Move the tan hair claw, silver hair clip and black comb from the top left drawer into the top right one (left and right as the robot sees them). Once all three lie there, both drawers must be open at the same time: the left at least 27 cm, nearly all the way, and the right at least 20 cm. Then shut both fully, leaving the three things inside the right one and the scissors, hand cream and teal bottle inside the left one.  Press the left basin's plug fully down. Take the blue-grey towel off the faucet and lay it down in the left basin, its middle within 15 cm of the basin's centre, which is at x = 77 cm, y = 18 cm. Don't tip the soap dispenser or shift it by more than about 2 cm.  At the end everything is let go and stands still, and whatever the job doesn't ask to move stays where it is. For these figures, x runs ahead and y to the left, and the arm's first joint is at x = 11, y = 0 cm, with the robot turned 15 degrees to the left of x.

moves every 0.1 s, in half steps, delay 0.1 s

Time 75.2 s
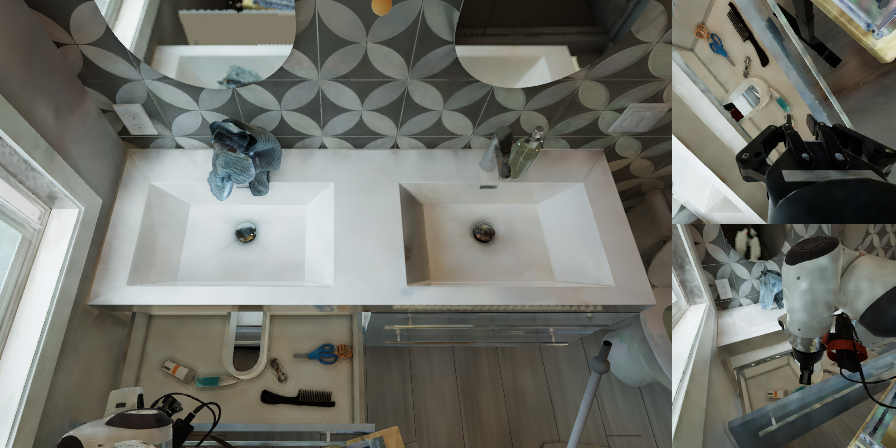C563 R404787268516596524437529427029e461635220

R557502567488532503500
R562504565486536504500
R556506554487530501500
R564508553487530501500
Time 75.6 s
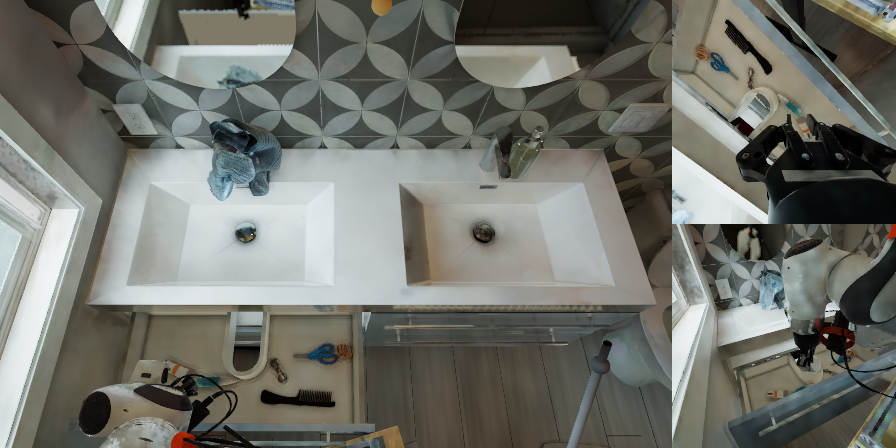C563 R412787278516597515424522439029e462635223

R570512553487532501500
R568514547488530503500
R576516546488532503500
R581520542488532503500
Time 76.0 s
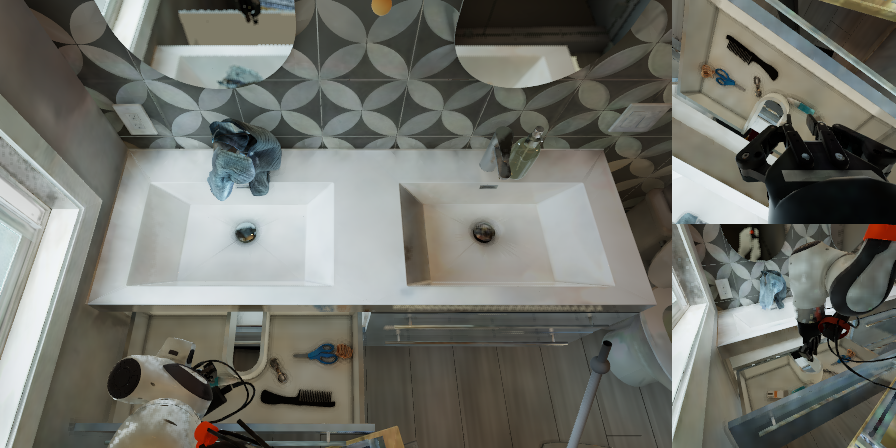C563 R421788285515598509414517451029e464635225

R582522539487532501500
R587524537486532502500
R590526533486534502500
R590526531486534504500
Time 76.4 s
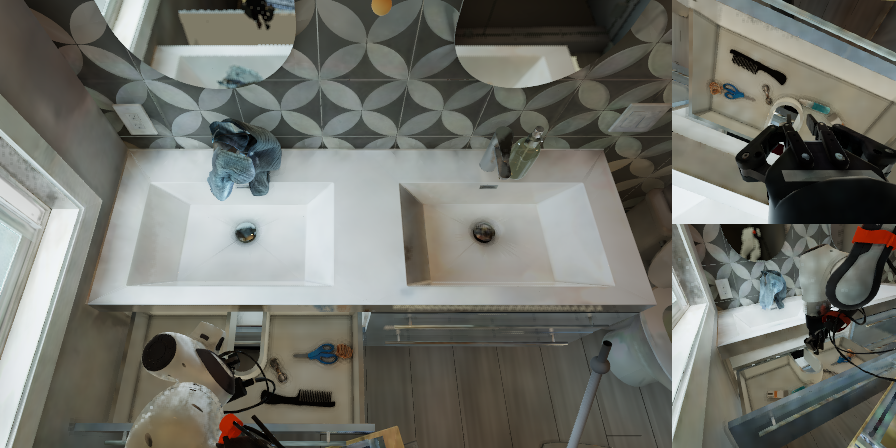C563 R433789291513599502407513467029e466635228

R593528530486534504500
R594528527486534504500
R592528526486532502500
R593526525484534503500
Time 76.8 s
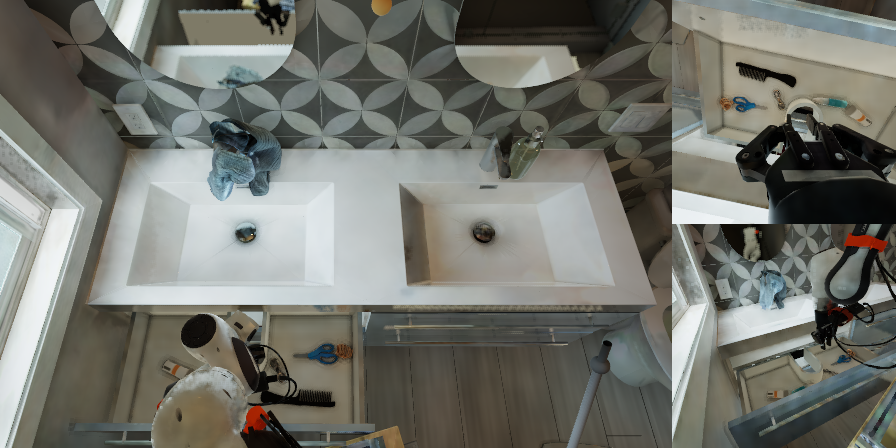C563 R448792296509599496401508487029e469636232

R594526527484534504500
R592524528484532504500
R596524526484534504500
R597522524482534503500
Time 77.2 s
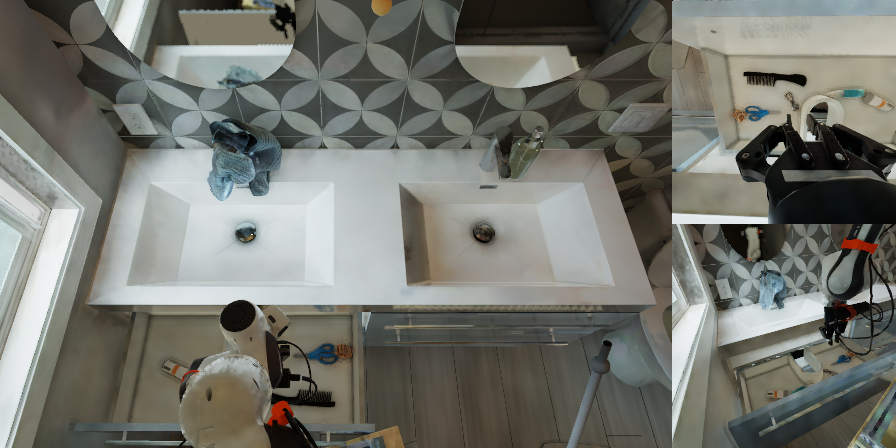C563 R460793299505600492400505503029e471636235

R596522520482532503500
R597520517484532504500
R598518515487534505500
R597518513490532507500
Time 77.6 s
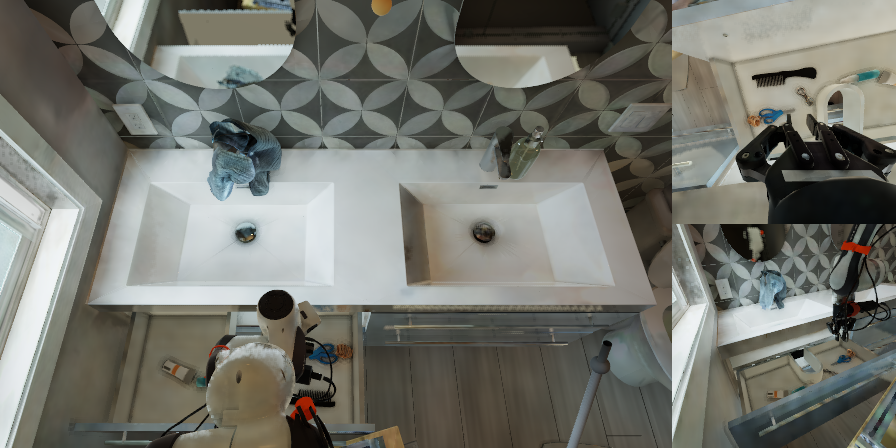C563 R473795302500599490402502521029e474637239

R598516510492532508500
R600514510495532509500
R597514509497532508500
R601512507499532509500
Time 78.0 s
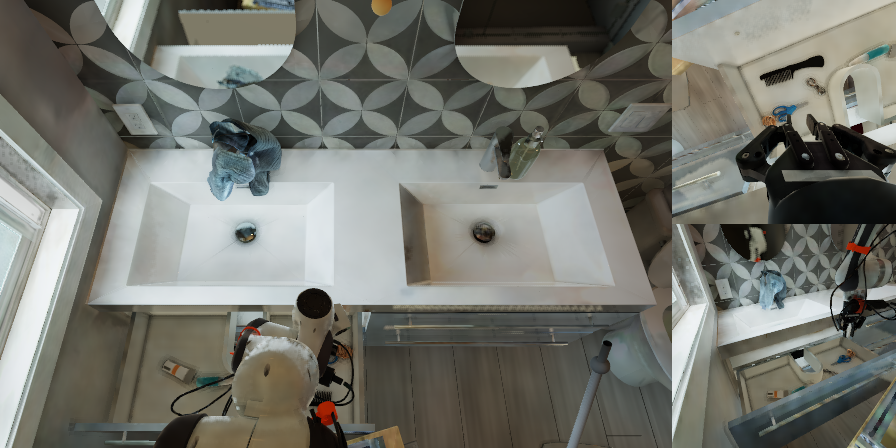C563 R487795304493599491408497539029e477637241

R603512506501532508500
R600512505501532508500
R602512504501532508500
R602512504502532510500
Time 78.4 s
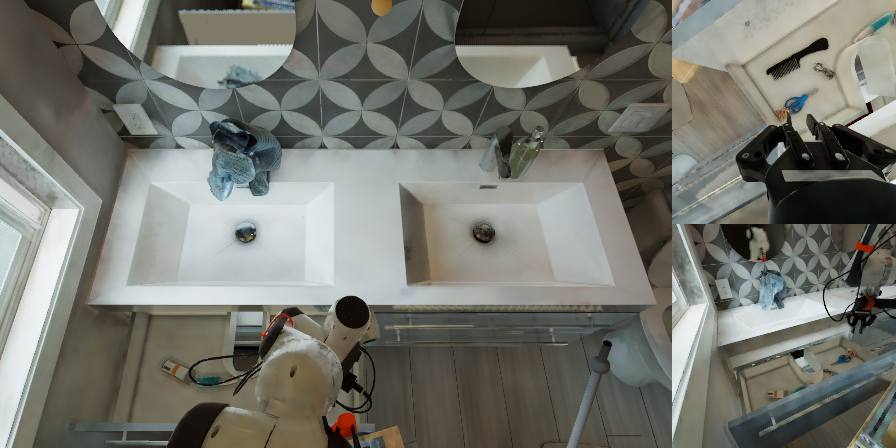C563 R501794304488599498417492555029e481638242

R599512503502530510500
R601512502502530510500
R601512502502530510500
R599510503501530513500
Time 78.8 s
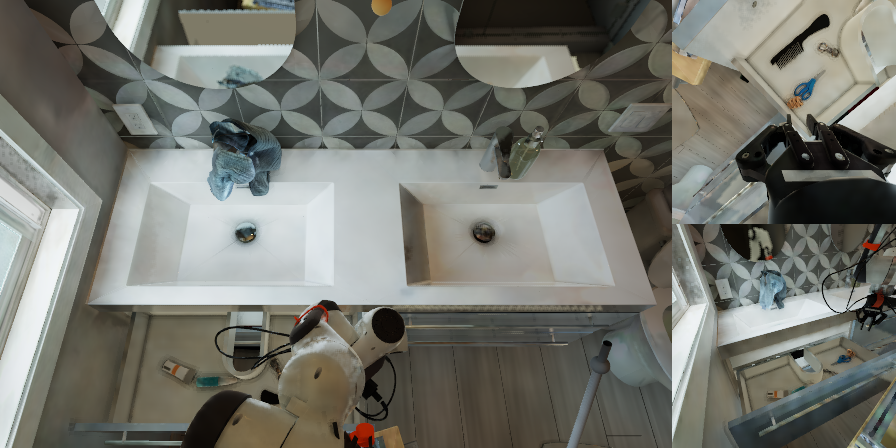C563 R516794304486599506428486568029e485639243

R599510503502532514500
R598510506502532514500
R596512507502530514500
R596512511504530516500
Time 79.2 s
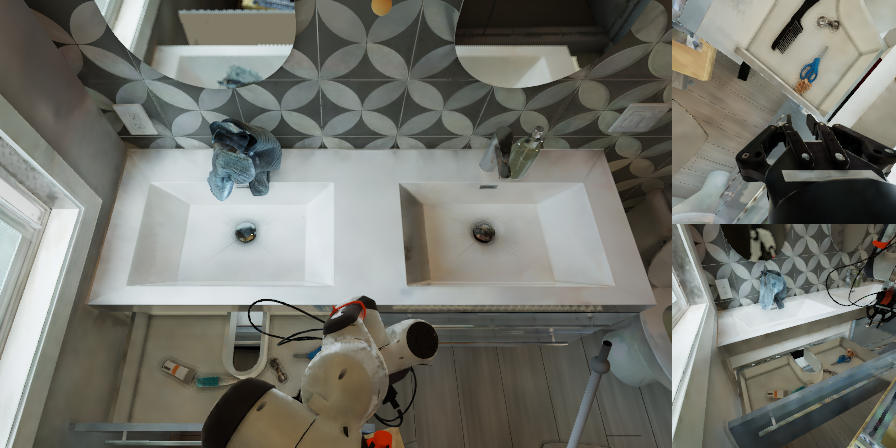C563 R532793304484598514445480581029e490640245

R596512516506530515500
R591514515506528515500
R593514519510528513500
R595514523515530511500
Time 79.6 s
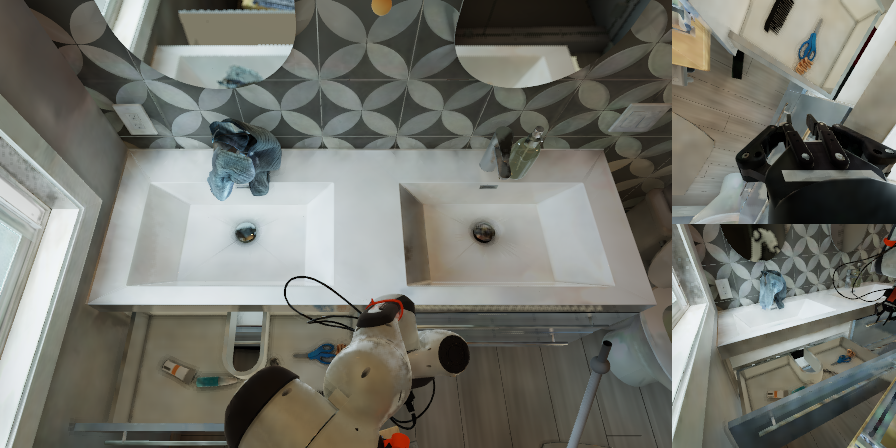C563 R544792306484596522458473587029e494642247

R581516522515524509500
R585516525516524506500
R587516530518526507500
R577514532518522506500
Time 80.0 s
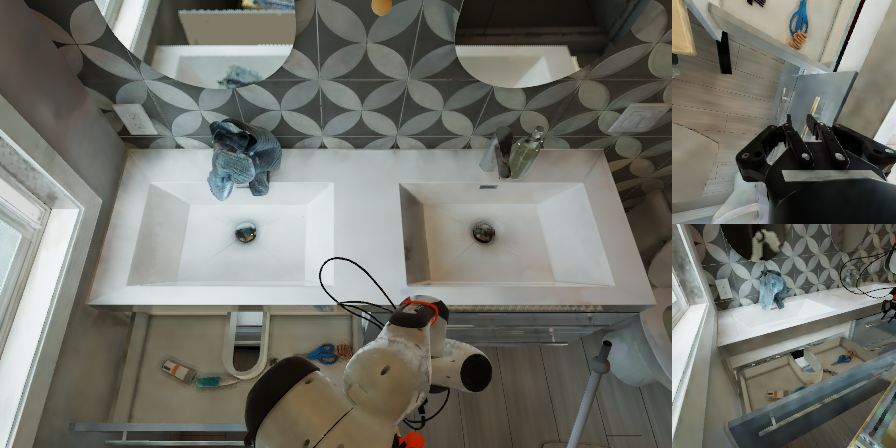C563 R557792307488594533474465590029e498644249

R581516537520524507500
R579516538519524505500
R577516539519522505500
R557518532513512505500
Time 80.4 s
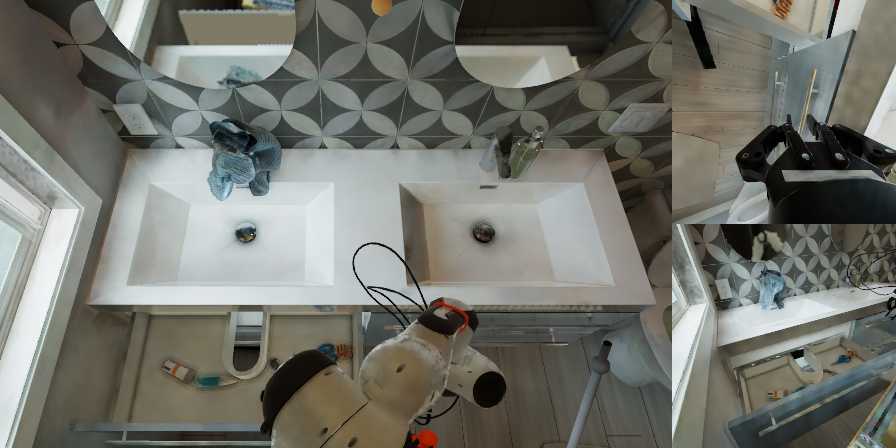C563 R568792310495590544487456589029e502647251

R548518532513510505500
R543518529511508506500
R541516530510508504500
R538516527510506504500
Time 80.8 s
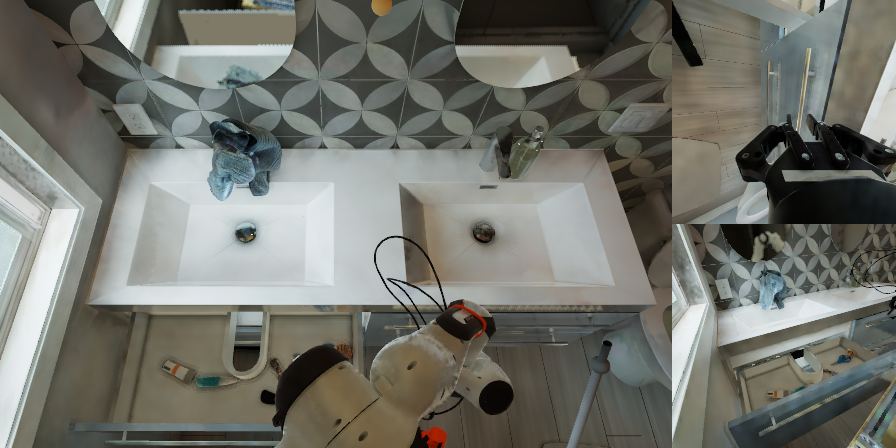C563 R574792312498587549495451587029e505649253

R533516525510504504500
R530516524509502505500
R529516522508502503500
R527516523508502503500
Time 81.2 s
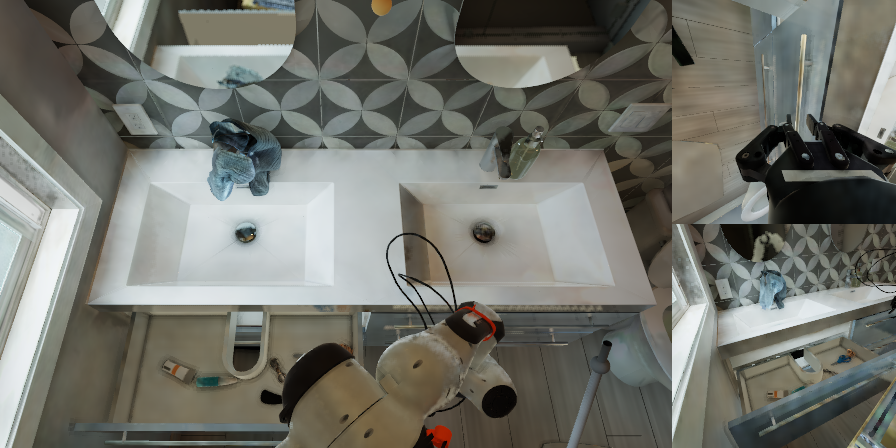C563 R578792313501586552499448586029e507650254

R527516523508502503500
R520516522506500504500
R517516519504496505500
R512516519503496503500
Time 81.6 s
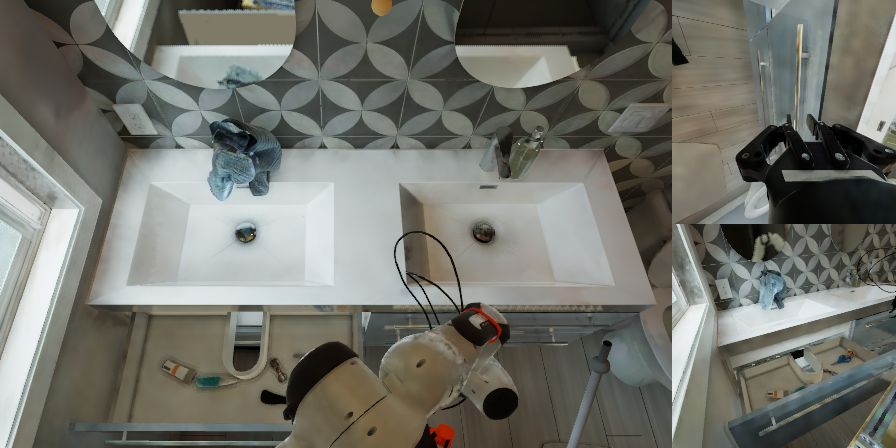C563 R580792314502585553501447585029e508651254

R510514518503494503500
R507514517503494503500
R507514517503494503500
R507514512
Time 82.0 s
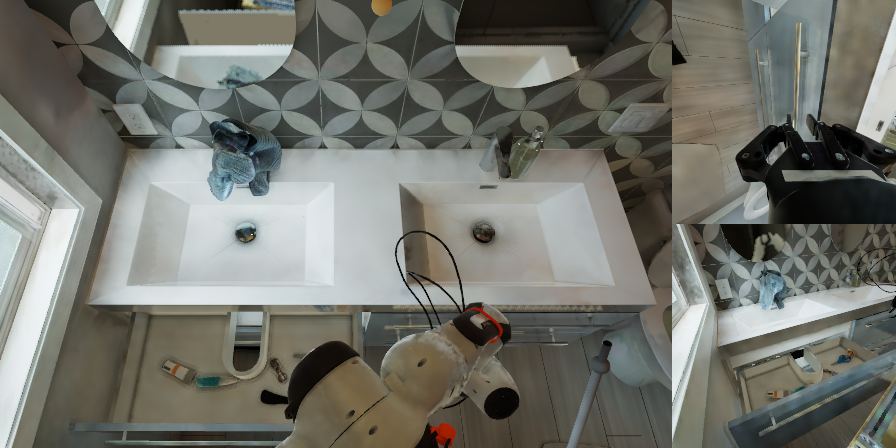C563 R581792315502584554501446584029e508651255

R508512508
R503508503
hold
hold
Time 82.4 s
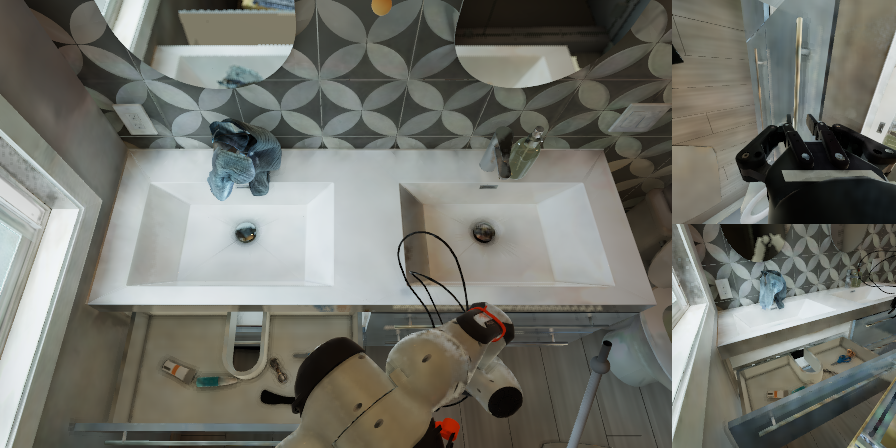C563 R582794316500584555500445584029e510653256

R497494499
R497494499
R497494499
R497496499
R497496497
R497496497
R497496497
R497496497
R497496497
R497496497
R497496497
R497498497
R497498497
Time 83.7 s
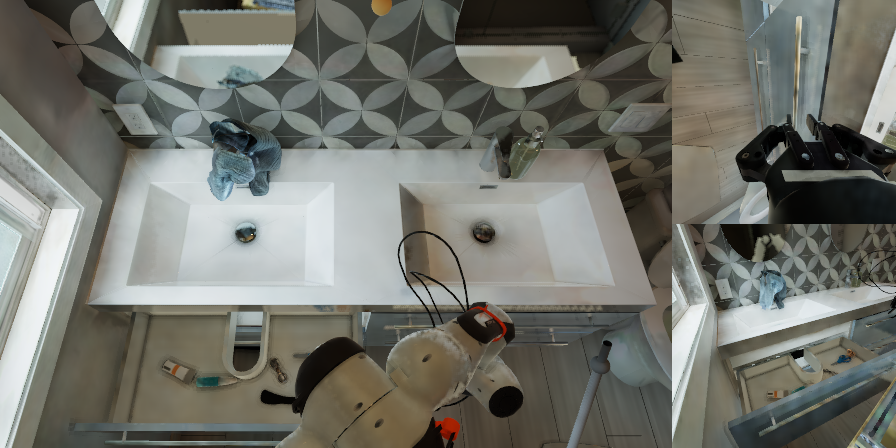C563 R582794317500584555500445584029e510653256

R497500497
hold
hold
hold
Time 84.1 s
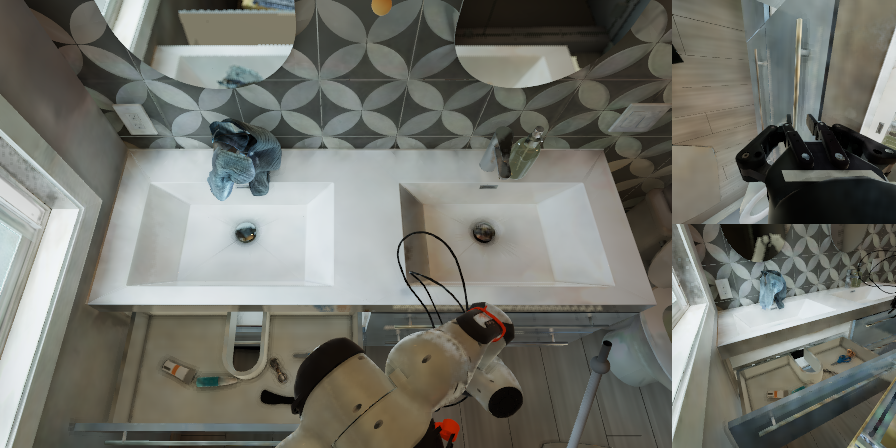C563 R581794316500584555500445584029e510653256

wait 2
R501520513
R500540526
R500556535
R504570544
R510570544
R516564539
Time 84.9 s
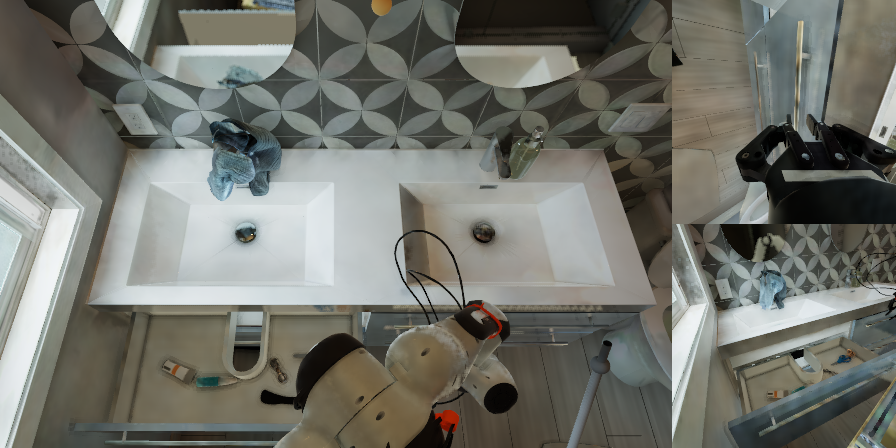C563 R579799319499584554500446584029e511655259

R520552531
R520542526
R518532523
R516528522
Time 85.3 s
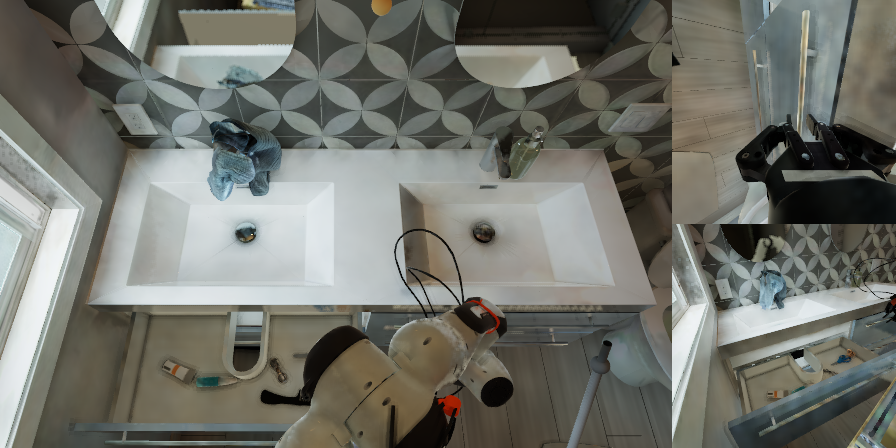C563 R580803322498584554500446584029e513659262

R514524518
R513522516
R513522514
R513522514
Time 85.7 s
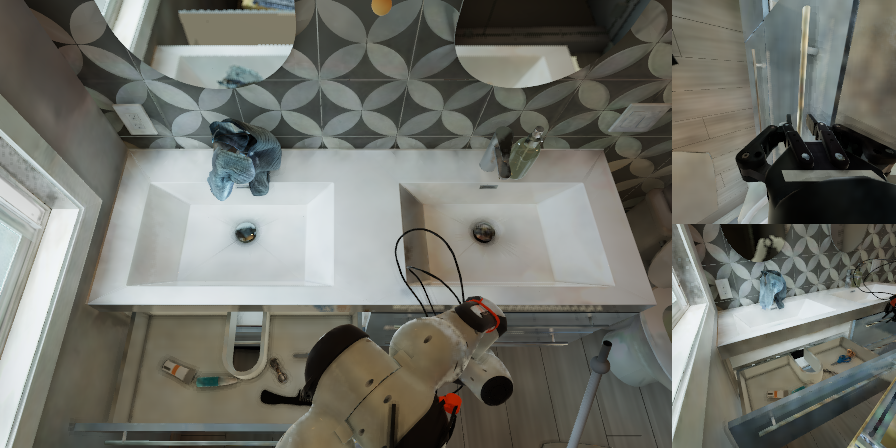C563 R580803322499584555500445584029e513660263

R511520511499502498471
R509516507499502498471
R508510503499502498475
R506502498499502498484
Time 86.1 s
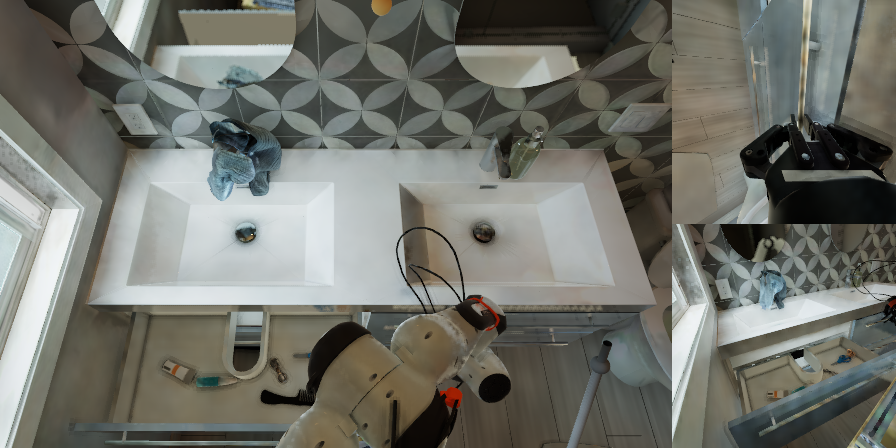C563 R581806325499584555500445584011e514662264

R502502490497502499489
R502502490497502499489
R502502490497502499489
R502502490
R502502490
R502502490
R502502490
R502502464
R501500436
R501500406
R502500377
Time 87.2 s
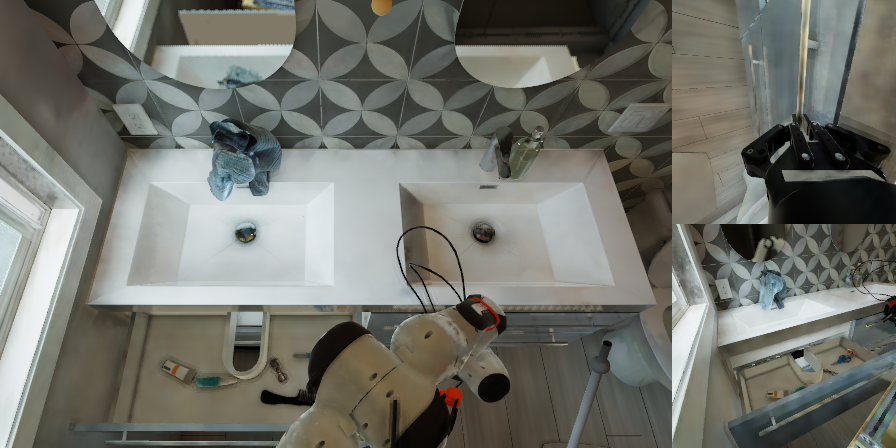C563 R581806324500583555500445583011e515661264

R500500358
R501500345
R502500342
R501500350
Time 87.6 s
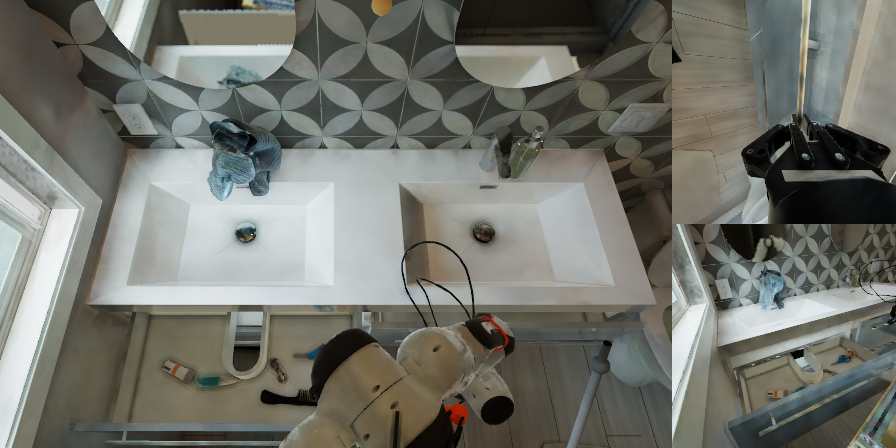C563 R581806310500583556500444583011e515658259

R503500353
R502498356
R502498362
R501498360
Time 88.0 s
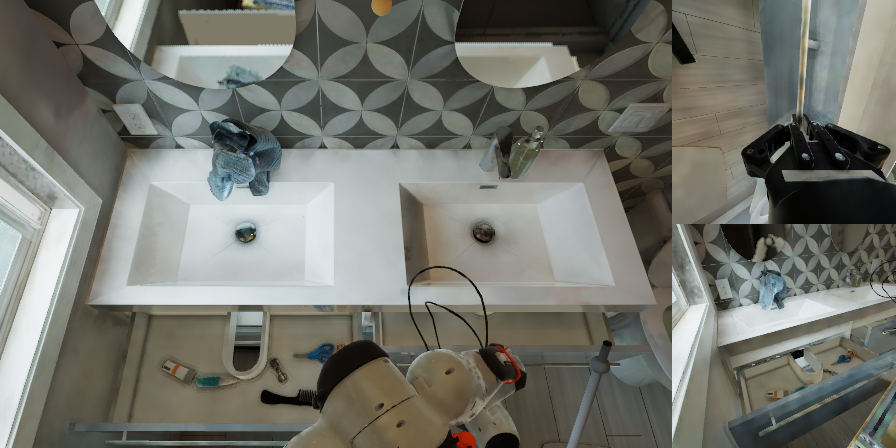C563 R581806293500583556500444583011e517656253

R501498360
R502498362
R500498363
R501498369
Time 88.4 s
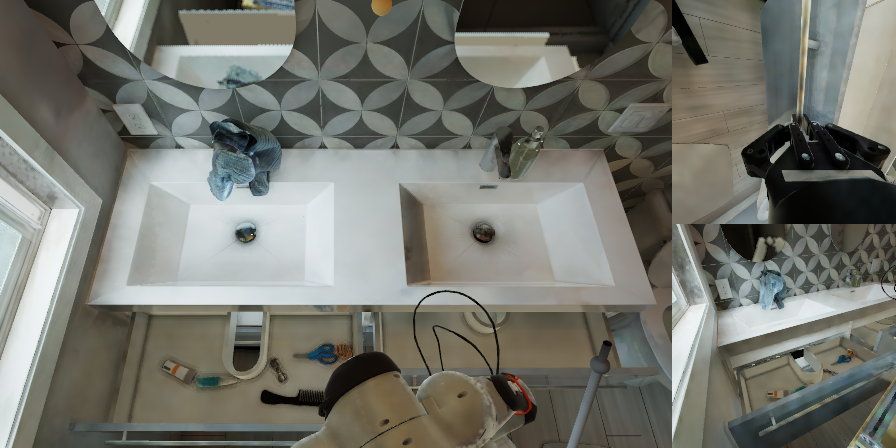C563 R581806279500583556500444583011e518654249

R502498393
R500496404
R501496417
R501496426
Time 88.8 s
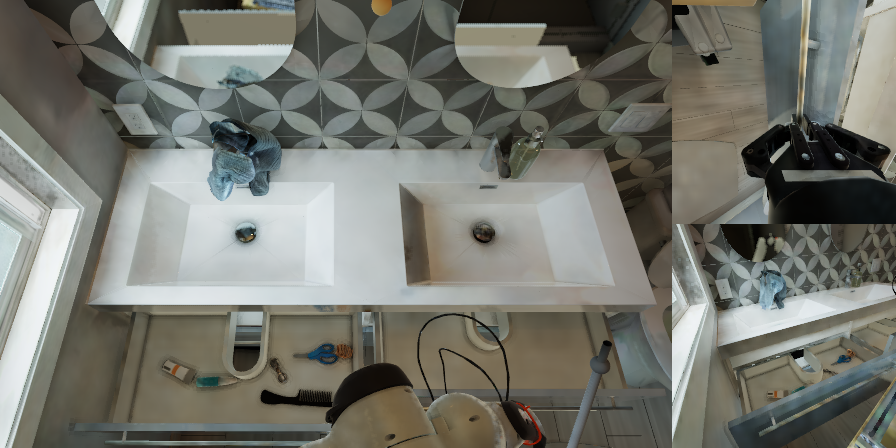C563 R581806269500583556500444583011e519653246

R500496439
R502496443
R501496445
R501496445
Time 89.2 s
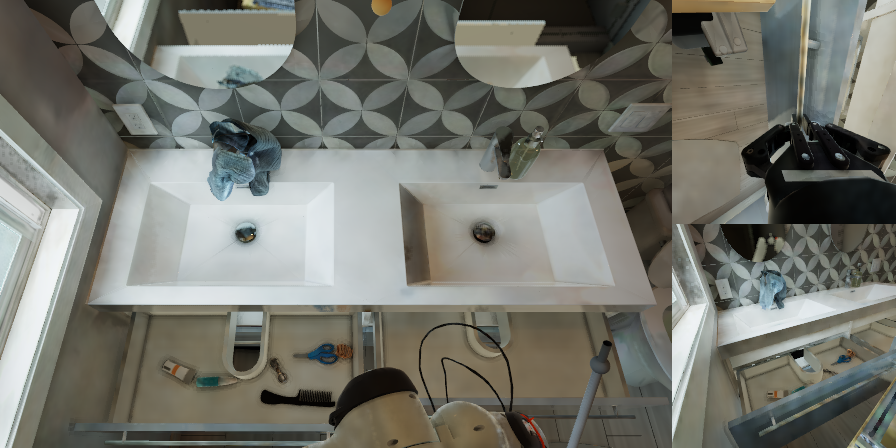C563 R581806265500583556500444583011e519653244

R501496447
R501496445
R502496443
R502496443
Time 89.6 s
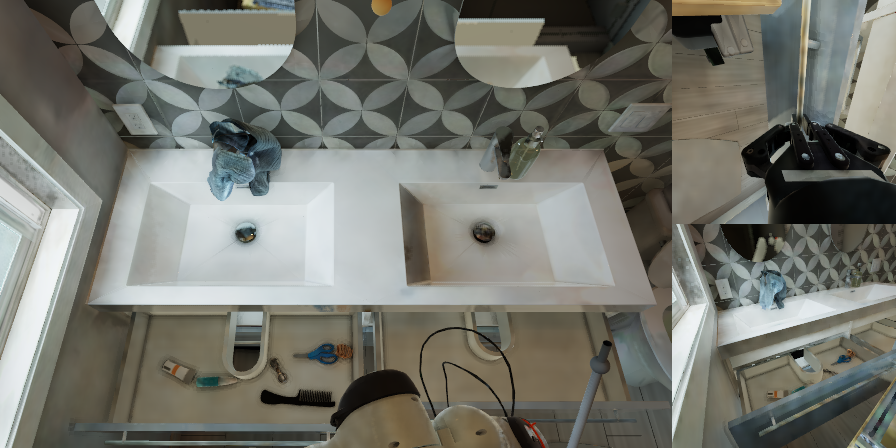C563 R581806263500583556500444583011e520653244

R501496447
R502496454
R501496461
R502496464
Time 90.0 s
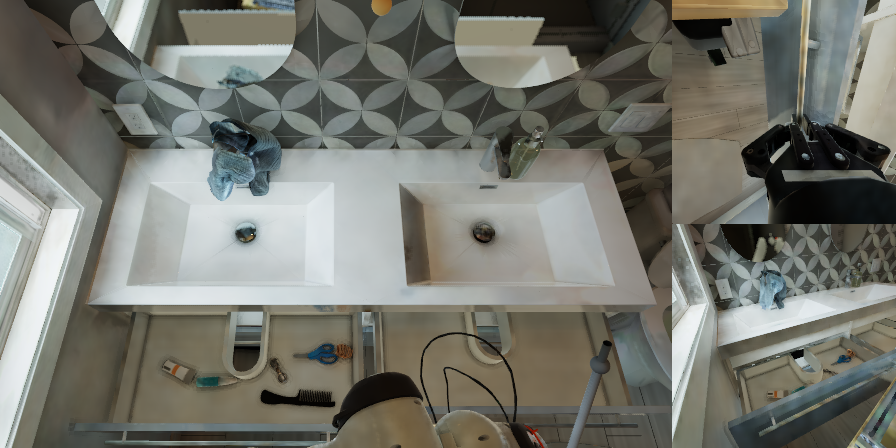C563 R581806261500583556500444583011e520653243

R501496467
R501496467
R501496467
R501496467
R501496467496500502515
R501496467496500502515
R501496467496500502515
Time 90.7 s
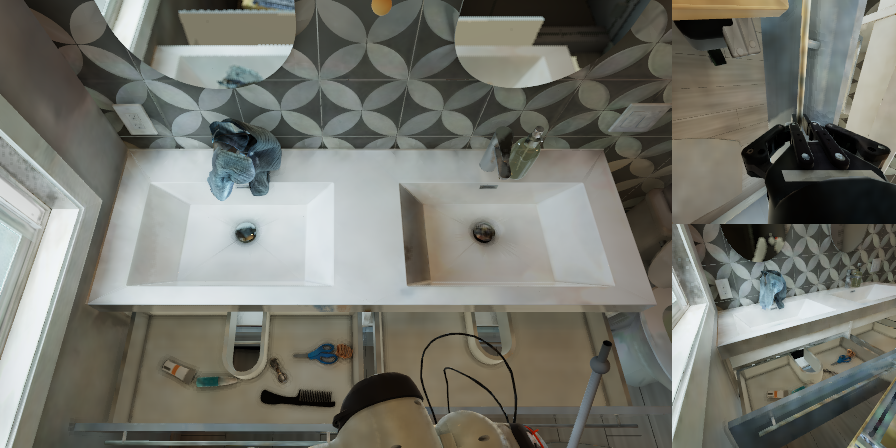C563 R582806260501584555500445584020e520653243

R494496476499500503506
R491496484
R491496489
R492496491
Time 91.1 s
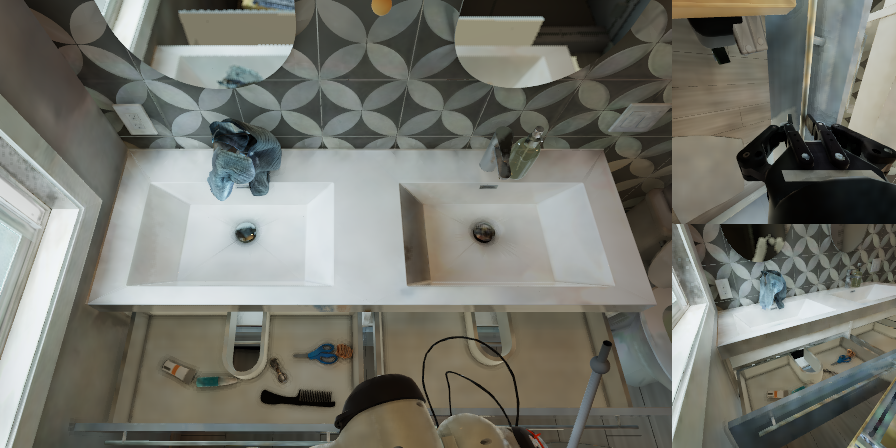C563 R582806258501584554500446584026e520653242

R492496491
R492496491
R491496493
R490496498
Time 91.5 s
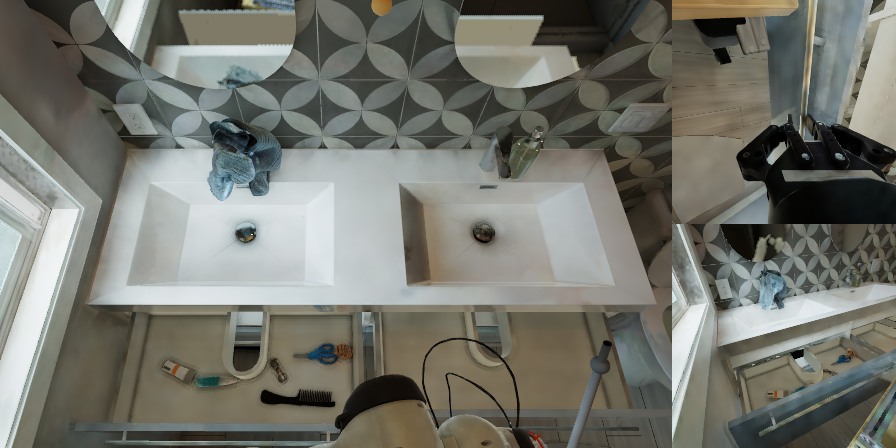C563 R582806256501584554500446584026e520653242

R491472493494500502500
R492446486487500501500
R488404498478500500500
R487368514471502499500
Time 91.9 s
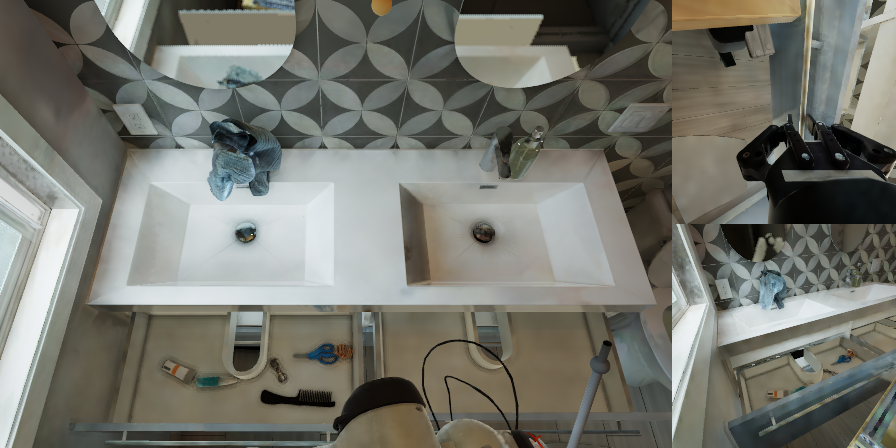C563 R582803252498588548500452588026e516650240

R470374556477502497500
R453394589483502496500
R437424601486502497500
R426454597487502499500
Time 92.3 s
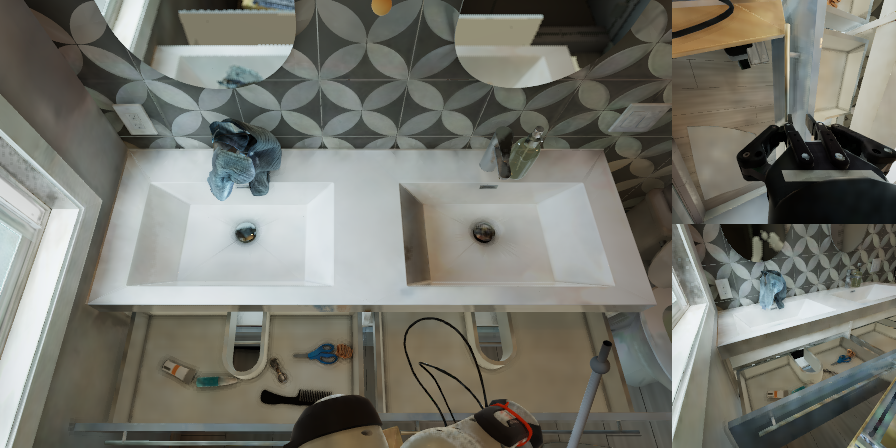C563 R578788258498593536500464593026e503641234

R425470593487502501500
R425478593487502501500
R444484574491502499500
R444484574491500499500
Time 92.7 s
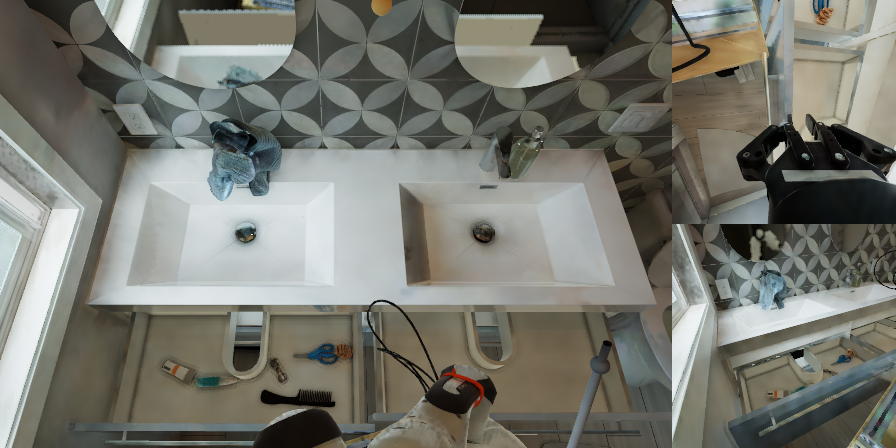C563 R568785270496596527500473596026e495638231

R442484577491500499500
R434484585489500500500
R447484575493502499500
R441488575493502499500
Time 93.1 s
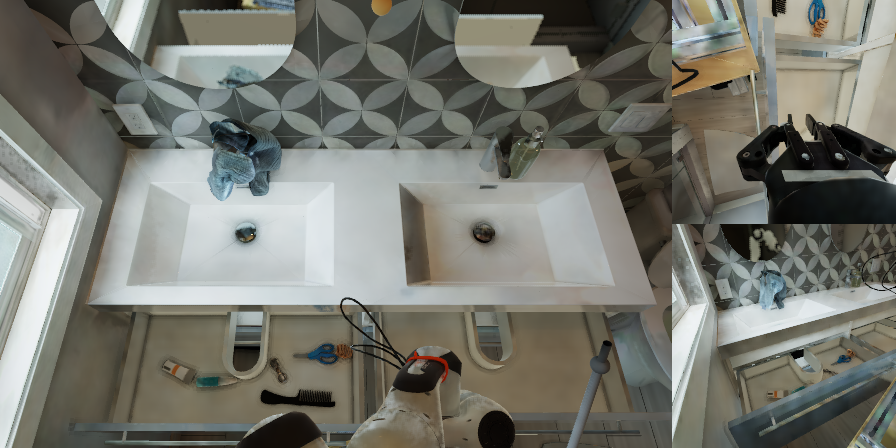C563 R560785278495598520500480598026e492637230

R436492573491502499500
R427494579489500500500
R440494567494500501500
R434500565494500501500
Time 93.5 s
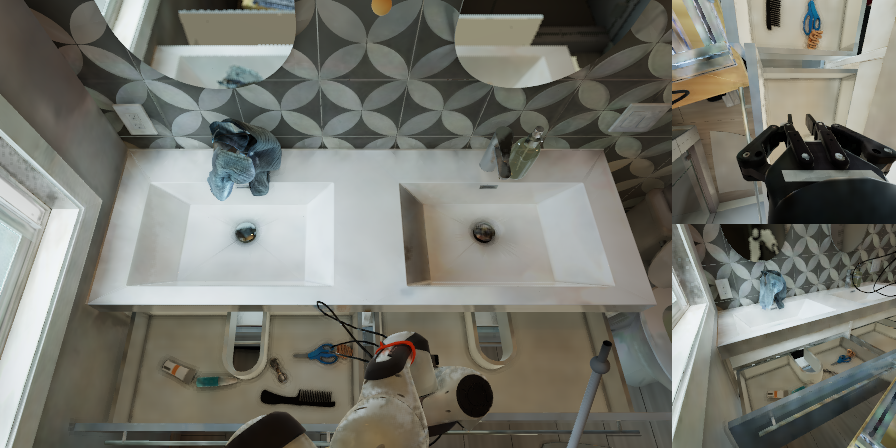C563 R553785286494599514500486599026e490637231

R429506563494500501500
R419512565491500499500
R433510557493500499500
R429518552495500498514
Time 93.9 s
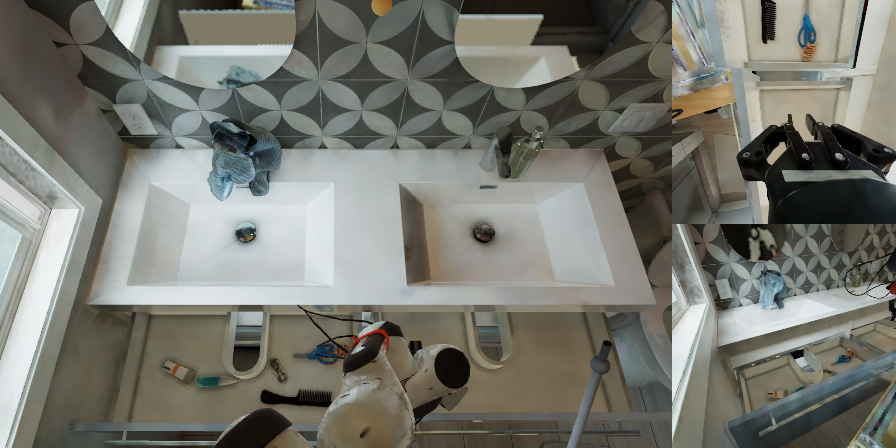C563 R543787292493599510500490600026e488637233

R425526549496500495514
R416534549496500495511
R430530541
R429536537496500495509
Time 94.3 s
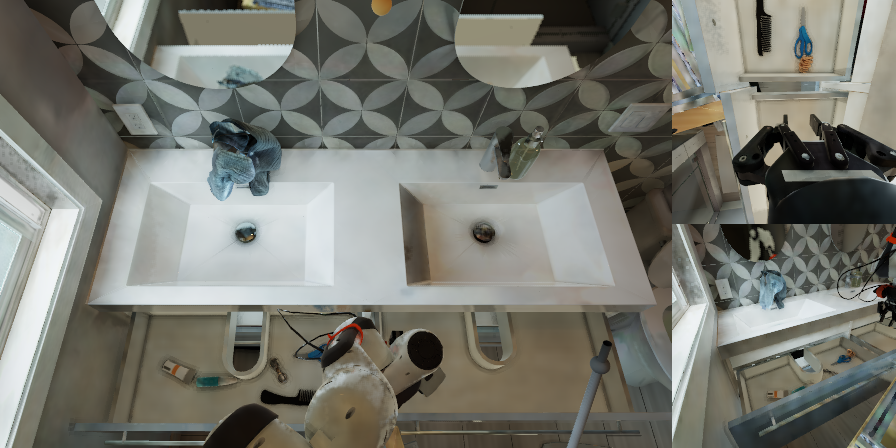C563 R533790297494600507500493600040e487637236

R427542533496502495509
R418548533496502495506
R432542529
R427544529496500495509
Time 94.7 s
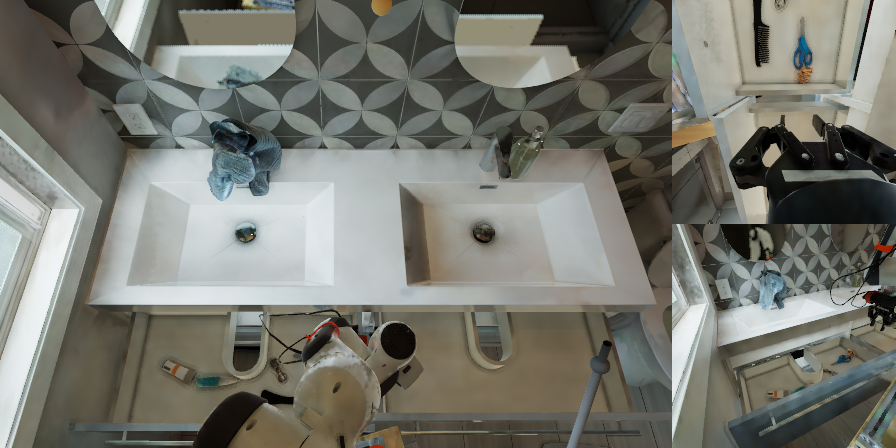C563 R524795299496600505500495600049e486638242

R426546530496502495509
R419550530496502495507
R429544526
R436542523498502496510
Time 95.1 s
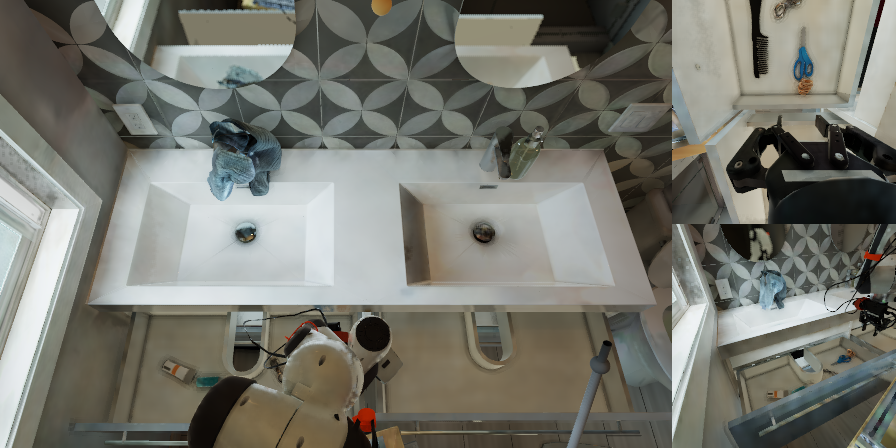C563 R514801301498600502499498600059e484640248

R444536522499502498510
R448532522499502498509
R452528520
R459524522
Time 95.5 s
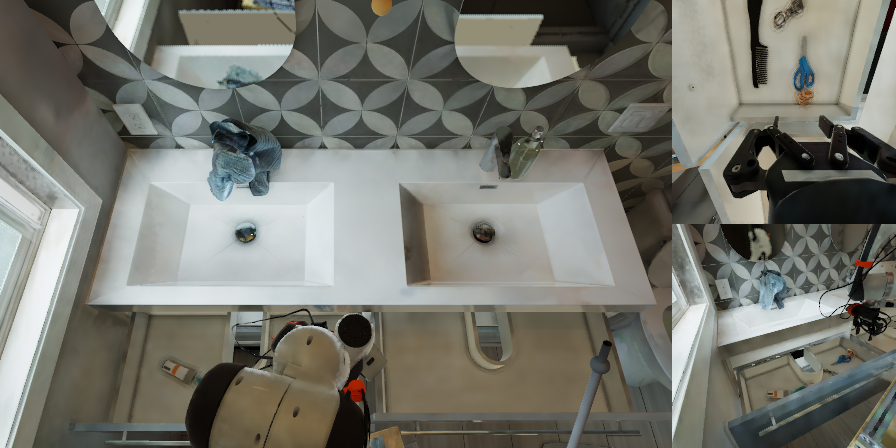C563 R508805302499600501499499600068e483643253

R463520520
R467518520499504498500
R468516522
R468516522
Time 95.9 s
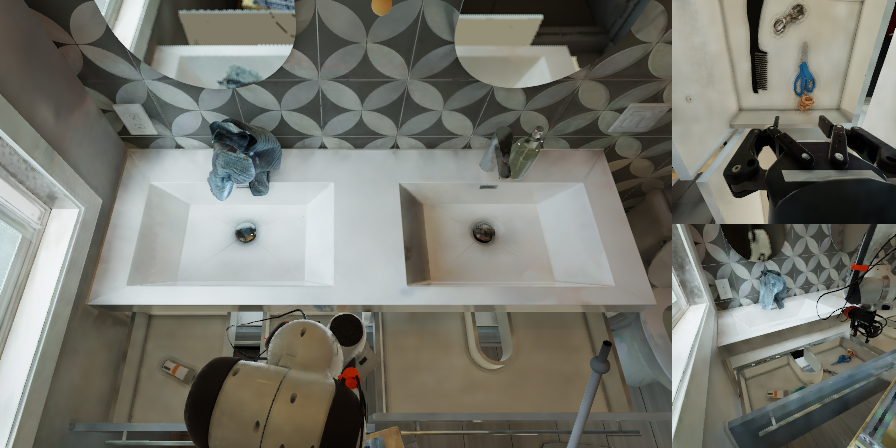C563 R504807302499600500500500600068e482644256

R473516523
R480514519
R484512520
R484510520
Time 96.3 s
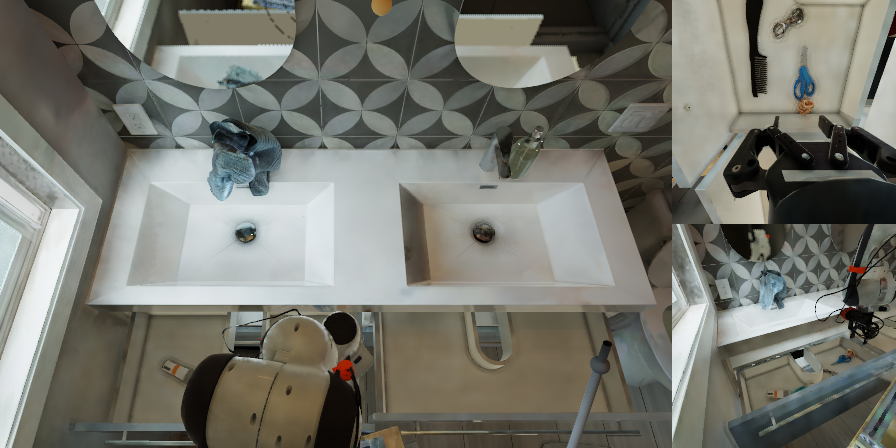C563 R503809303500600499500501600068e481644258

R484508520
R484506520
R483506520
R486506517
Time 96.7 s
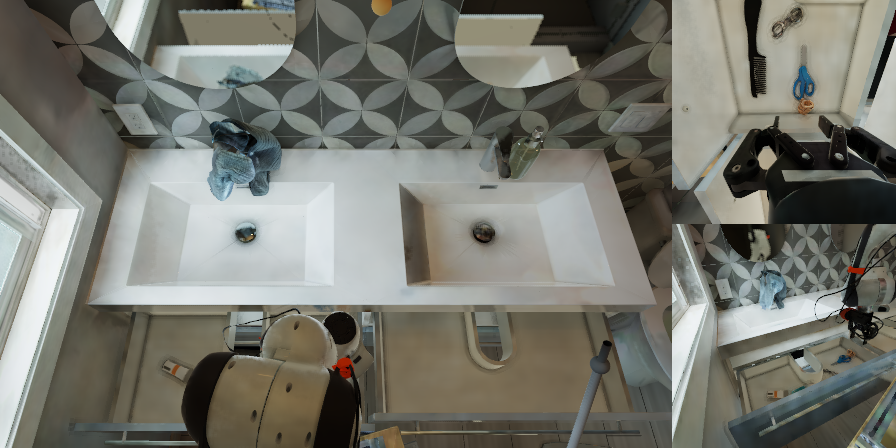C563 R502809304500600500500500600068e480645259

R489506511
R496504506
hold
hold
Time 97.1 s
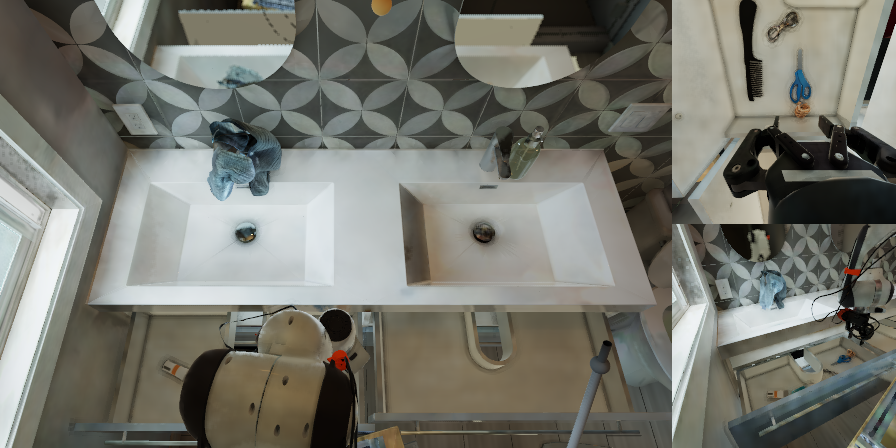C563 R500810305500600500501500600068e480646260

R504498498
R503496497
R503496497
R503496497
R503496497
R503496497
R501496497
R501496497
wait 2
